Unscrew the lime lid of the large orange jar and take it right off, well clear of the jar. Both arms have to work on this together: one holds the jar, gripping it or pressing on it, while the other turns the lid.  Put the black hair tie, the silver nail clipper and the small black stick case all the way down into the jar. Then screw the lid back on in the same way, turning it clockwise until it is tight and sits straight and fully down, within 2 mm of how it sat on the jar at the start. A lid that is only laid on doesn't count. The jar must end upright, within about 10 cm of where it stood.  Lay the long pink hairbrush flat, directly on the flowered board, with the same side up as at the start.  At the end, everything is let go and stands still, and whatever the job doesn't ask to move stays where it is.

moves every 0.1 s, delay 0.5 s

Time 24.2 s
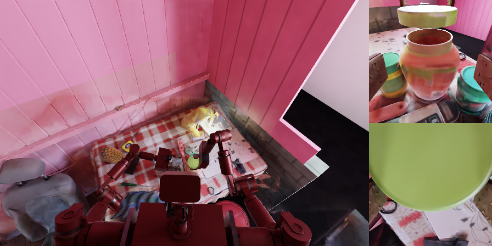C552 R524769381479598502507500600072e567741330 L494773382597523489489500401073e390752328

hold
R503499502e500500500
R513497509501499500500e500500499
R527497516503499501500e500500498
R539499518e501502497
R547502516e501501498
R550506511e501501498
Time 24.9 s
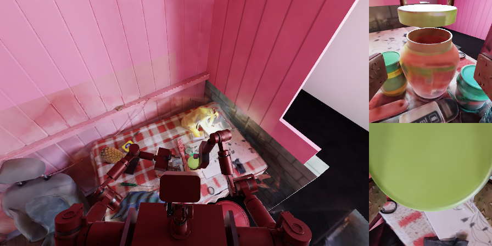C552 R524769381479598502506500600072e567741330 L494773382597523489489500401073e390751328

R548509505498502499500e502501498
R540510500497502499500e502501499
R524507499e501500499
R509503499e500500500
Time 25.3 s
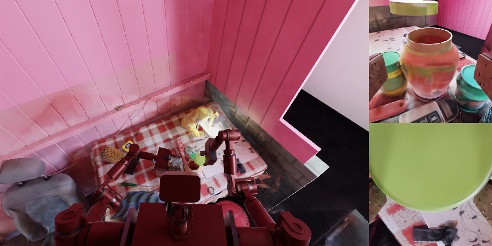C552 R539768388478598504504496600072e567741330 L494773382597523489489500401073e390751328

hold
hold
hold
hold
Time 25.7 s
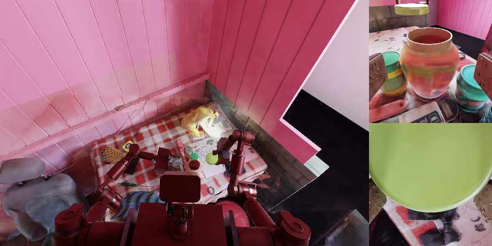C552 R556771388480598502506499600072e567741329 L493773382597523489489500401073e390751328

R502508502e505503499
R506529506500499499500e516513495
R510552508e527524490
R513565504e533529484
R514563498499501501500e531527482
R510544495e521518487
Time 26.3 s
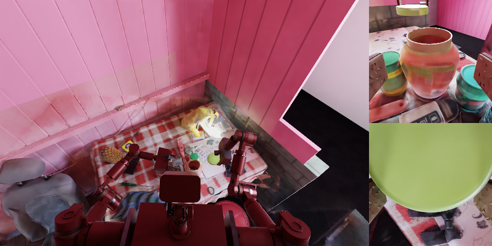C552 R556772388479598502505499600072e570744328 L493773382597523489489500401073e390751328

R504518497e509507494
R501503499
hold
hold
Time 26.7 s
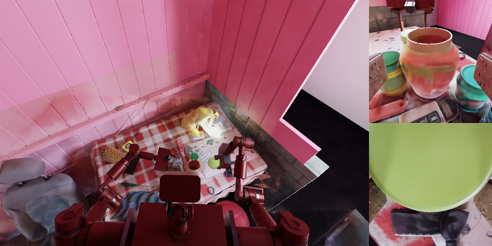C552 R561797390479598502505499600072e578751324 L493773382597523489489500401073e390751328

hold
R500505500
R500510500
R500512500
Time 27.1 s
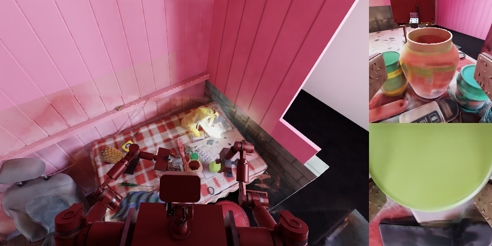C552 R562802389479598501506501600072e582755321 L493773382597523489489500401073e390751328

R500512500
R500507499
R500502499
hold
R500500500500500500514
hold
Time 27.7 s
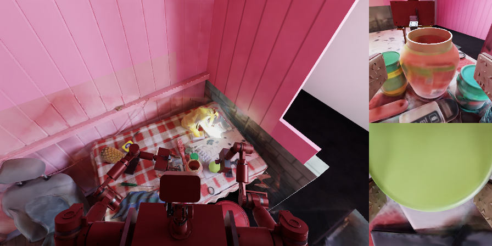C552 R562805389479598502506500600072e582755321 L493773382597523489489500401073e390751328

hold
hold
hold
hold
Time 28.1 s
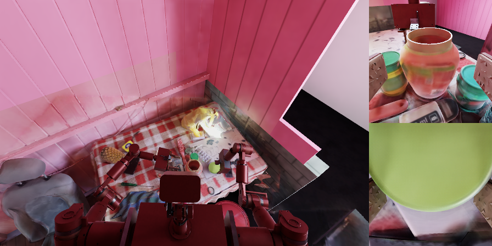C552 R562806389479598501506500600073e582756320 L493773382597523489489500401073e390751328

R504496500
R509492500
R507493500
R503491500
R501488500
R501486500
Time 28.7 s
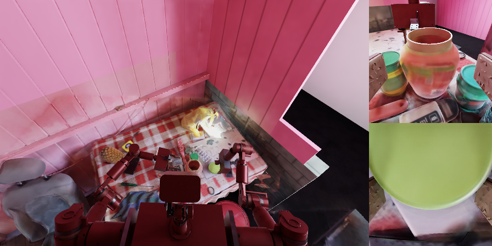C552 R562806389479598502506500600074e583756320 L493773382597523489489500401073e390751328

R502486500
R502486500
R501491501
R500497501e495498501
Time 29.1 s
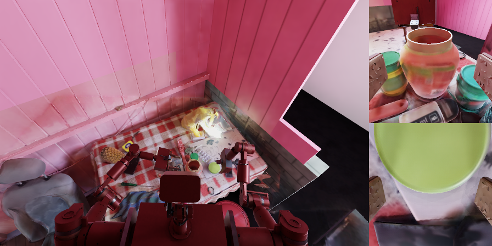C552 R564802389479598501506500600074e584755321 L493773382597523489489500401073e390751328

Re495499500
hold
hold
hold
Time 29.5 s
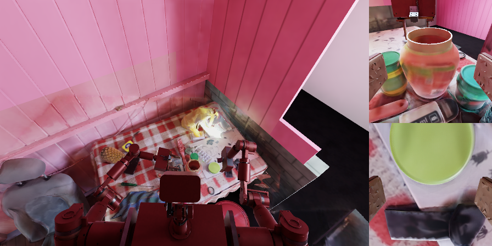C552 R565797389479598501506500600074e583754322 L493773382597523489489500401073e390751328

R499500498500501500500e499501499
R498501494499504499500e498503496
R496503488498508497500e496506492
R494504483498512496500e494509488
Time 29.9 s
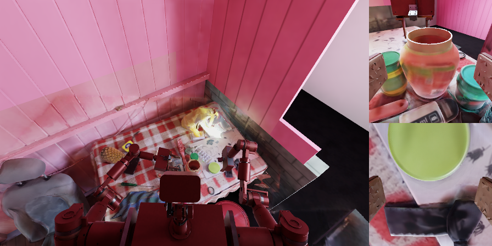C552 R565797389479598502506500600074e583754322 L493773382597523489489500401073e390751328

R491504478498514496500e492512484
R488504474498516495500e491513481
R487503470498518495500e490513479
R486502468498518496500e490513478
R484500468499518496500e490512477
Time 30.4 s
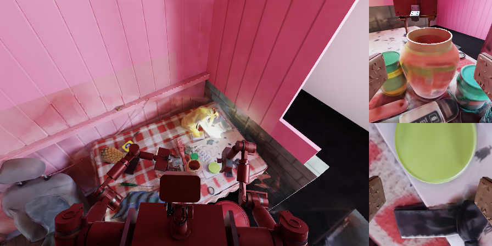C552 R564797385483598502518501598074e581756319 L493773382597523489489500401073e390751328

R484499468500518497500e491511477
R485499469500517498500e492510477
R487498472500515499500e492508480
R488497476500512499500e493506483
